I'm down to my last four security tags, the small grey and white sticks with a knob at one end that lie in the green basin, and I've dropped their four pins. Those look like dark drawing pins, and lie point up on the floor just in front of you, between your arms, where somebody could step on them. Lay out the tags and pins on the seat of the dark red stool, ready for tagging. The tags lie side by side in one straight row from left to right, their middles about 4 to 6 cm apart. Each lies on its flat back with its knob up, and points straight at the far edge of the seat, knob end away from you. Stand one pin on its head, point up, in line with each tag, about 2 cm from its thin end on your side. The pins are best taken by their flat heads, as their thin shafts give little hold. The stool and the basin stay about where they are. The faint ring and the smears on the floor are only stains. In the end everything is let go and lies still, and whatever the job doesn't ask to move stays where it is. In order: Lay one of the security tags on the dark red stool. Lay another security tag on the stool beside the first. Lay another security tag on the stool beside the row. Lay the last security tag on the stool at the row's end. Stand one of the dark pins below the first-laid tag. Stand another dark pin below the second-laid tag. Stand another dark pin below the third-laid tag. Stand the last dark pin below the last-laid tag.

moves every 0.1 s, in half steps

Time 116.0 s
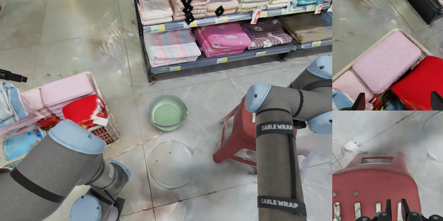C561 R604667329500600500405500530018 L350645369514588546596499472087

R498496499
hold
hold
hold
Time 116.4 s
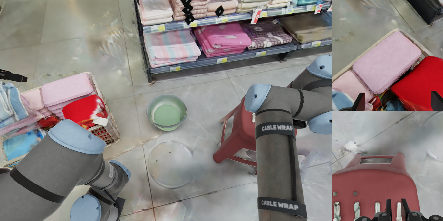C561 R604666329500600500405500530018 L350645369514588546596499472087

hold
R488514511
R450548540
R388598575
R311656607
R332638592
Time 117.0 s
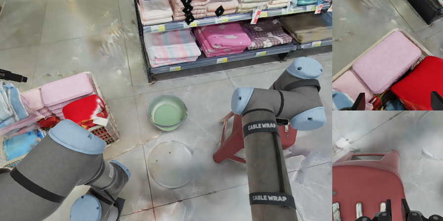C561 R593675336500600500405500530018 L350645369514588546596499472087

R273678593
R324636563
R266676554
R317636534
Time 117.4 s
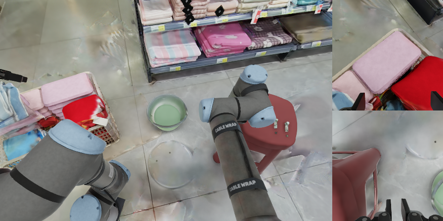C561 R569694346500600500405499530018 L350645369514588546596499472087

R260674517
R314634504
R269666479
R324628475
